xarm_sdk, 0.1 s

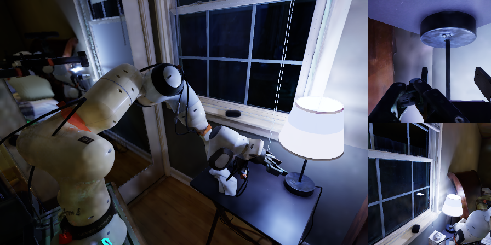R 702 -181 117, 63 -57 -53, 66 75 -2, 66. Camera 38 -446 686, 49 74 -46, 81 -58 -7
arm.set_servo_cartesian([702.4, -180.9, 117.4, -178.0, 57.8, 140.0])
arm.set_gripper_position(634)

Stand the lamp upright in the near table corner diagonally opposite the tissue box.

arm.set_servo_cartesian([737.5, -187.8, 110.9, -179.7, 61.9, 139.7])
arm.set_gripper_position(632)
